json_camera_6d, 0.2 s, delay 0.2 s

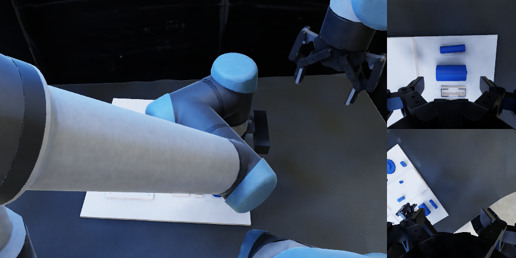R 233 -71 613, -2 66 75, 81 45 -38, 85. L 62 95 771, -2 66 75, -6 75 -66, 85. Camera 717, 2 -66 -75
{"right": {"position": [0.233, -0.071, 0.613], "rotation": [0.584, -0.602, 0.544, 0.811, 0.446, -0.378], "gripper": 0.085}, "left": {"position": [0.062, 0.095, 0.771], "rotation": [0.998, 0.056, -0.020, -0.055, 0.752, -0.657], "gripper": 0.085}}

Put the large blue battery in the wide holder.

{"right": {"position": [0.233, -0.071, 0.613], "rotation": [0.584, -0.602, 0.544, 0.811, 0.446, -0.378], "gripper": 0.085}, "left": {"position": [0.060, 0.114, 0.796], "rotation": [0.998, 0.057, -0.021, -0.057, 0.751, -0.658], "gripper": 0.085}}
